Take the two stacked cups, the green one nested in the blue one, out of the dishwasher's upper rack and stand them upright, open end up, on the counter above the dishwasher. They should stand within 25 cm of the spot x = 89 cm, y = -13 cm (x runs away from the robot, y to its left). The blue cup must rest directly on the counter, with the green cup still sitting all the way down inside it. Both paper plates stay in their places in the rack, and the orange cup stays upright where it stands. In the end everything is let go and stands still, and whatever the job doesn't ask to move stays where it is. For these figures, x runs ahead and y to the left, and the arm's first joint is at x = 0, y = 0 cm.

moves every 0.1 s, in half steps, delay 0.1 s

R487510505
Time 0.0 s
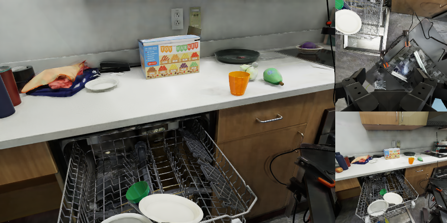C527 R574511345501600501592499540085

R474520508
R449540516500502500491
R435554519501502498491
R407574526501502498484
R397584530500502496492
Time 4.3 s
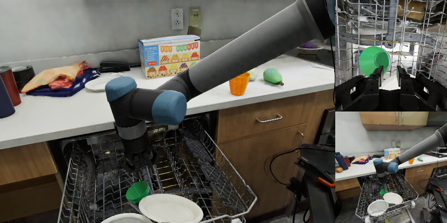C527 R474620376510599506593488535025

R508572501
R507564503
R505560502
R504548502
R504538502
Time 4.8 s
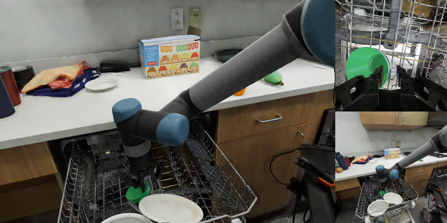C527 R475635377511599504591488539025

R504524502
R502516501
R502510501
R500506500
hold
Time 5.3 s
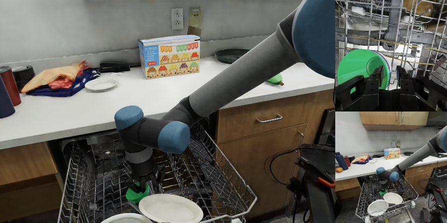C527 R476640377511599504591488539025

R500502500
hold
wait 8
R498500499500500500475
R498498499500500500475
R497496501500500500478
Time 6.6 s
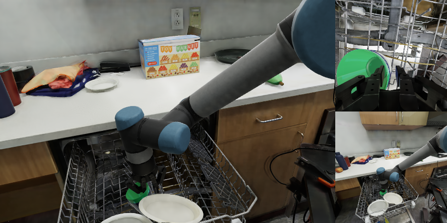C527 R476640377511599504591488539015

R497494501500500500493
R497494501500500500494
R498494499500500500494
R498494499500500500494
R497494501
R497494501
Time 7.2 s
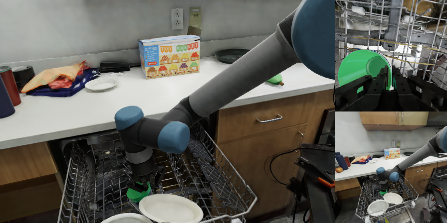C527 R476640377511599504591488539007

R497494501
R498496499
R498496499
R498496499
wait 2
R496486500
R492476503
R485454504
R480438504
R475412506
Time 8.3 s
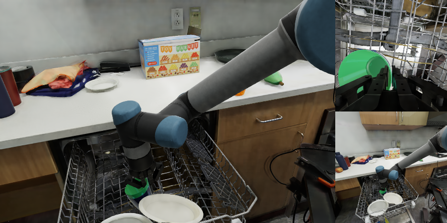C527 R474635377511599504591488539007

R473398507
R470376508503500508494
R470362508504500515494
R476350509505500522494
R482350511506500525494
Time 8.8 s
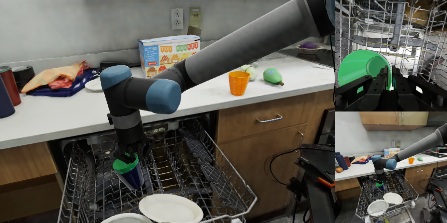C527 R468609379506600505592493539007

R489352519507500527494
R493352525507500527494
R499370532506500525494
R500388535504500520494
R502418538502500514494
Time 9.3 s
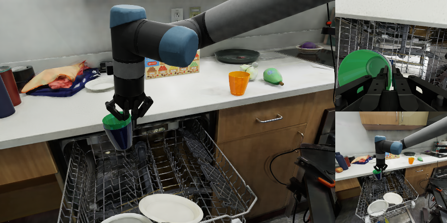C527 R466577384486598510592509539007

R502432538502500510494
R503458532502500505494
R502470525
R501488513
R501494507
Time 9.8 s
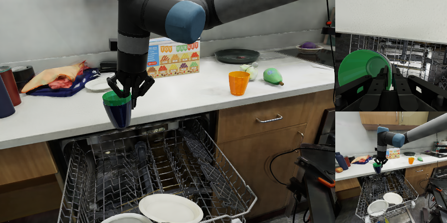C527 R466565390480597512591514539007

hold
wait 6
R503496519
R504490535
R507486567
R508486585
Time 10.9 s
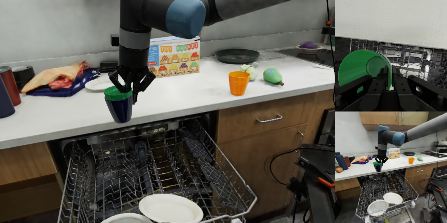C527 R466563395480597512591514539007

R510490619
R513492637
R513502637
R513512627
R510532599
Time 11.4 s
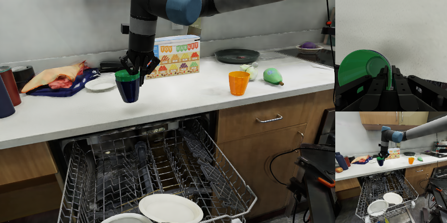C527 R469559421480597512591514539007

R509544583
R504552546
R501552527
R499546506
R501540503
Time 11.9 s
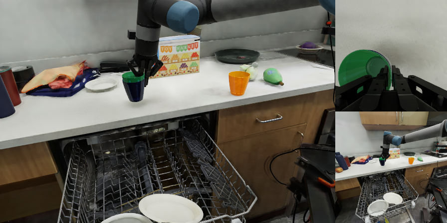C527 R470567435480597512591514539007

R501530498
R501526498
R500520500
R500518500
R500516500
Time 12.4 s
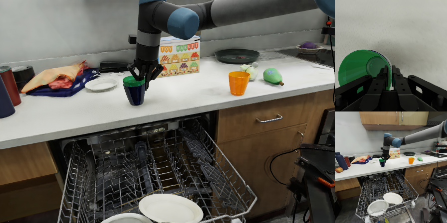C527 R470570435479597512591514539007

R501514498
R501512498
R500508500
R498504499
hold
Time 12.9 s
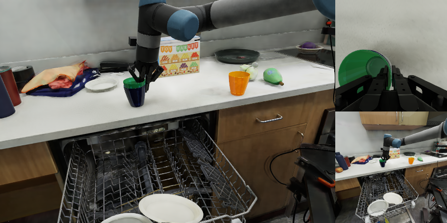C527 R471571435480597512591514539007

hold
hold
R500500500499500502530
R500500500499500502530
R500500500499500502529
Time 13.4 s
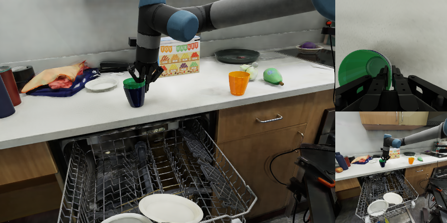C527 R470572435480597512591514539013

R500496500500500500518
R500496500500500500506
hold
hold
hold
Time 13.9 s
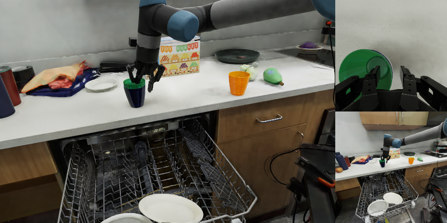C527 R470572435480597511591515539036

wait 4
R503484497
R506468496
R514436493
R517418492
R522398490
R522394490
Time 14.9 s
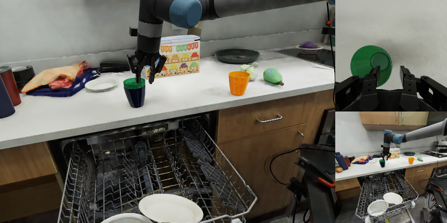C527 R473561433480597511591515539036

R519406491
R516424494
R508458497
R504480500
R501494503
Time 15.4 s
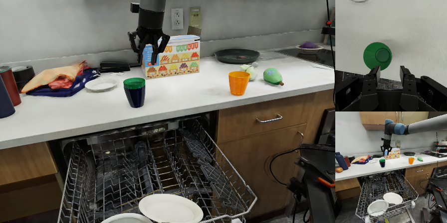C527 R476546431480597511591515539036

R501496503
R501496503
hold
hold
hold
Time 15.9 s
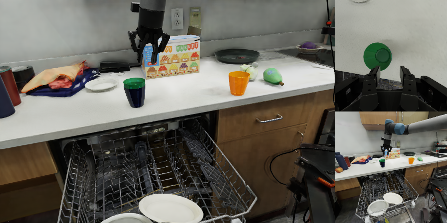C527 R476545432480597511591515539036

hold
hold
hold
hold
hold
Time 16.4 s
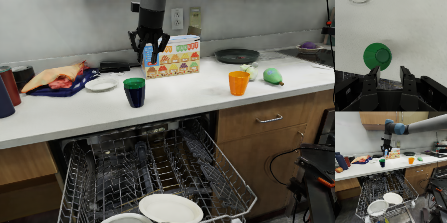C527 R476545432479597511591515539036

hold
hold
hold
hold
hold
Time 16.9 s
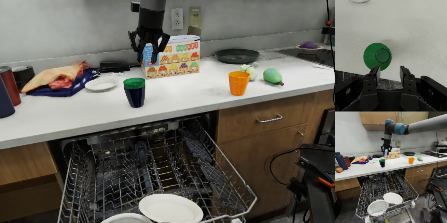C527 R476545432479597511591515539036

done
